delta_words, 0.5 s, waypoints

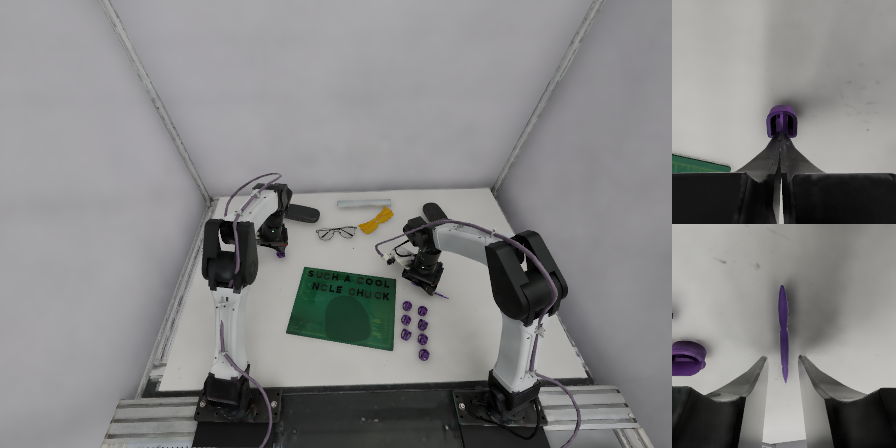R 265 805 421, 2 100 -1, 49 0 87, 26. L -207 785 556, -29 96 -4, -18 -2 98, 1. Camera 825, -2 76 65, 100 3 0

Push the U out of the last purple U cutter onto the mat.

R down 17 tipaway 0 close 1 L close 1
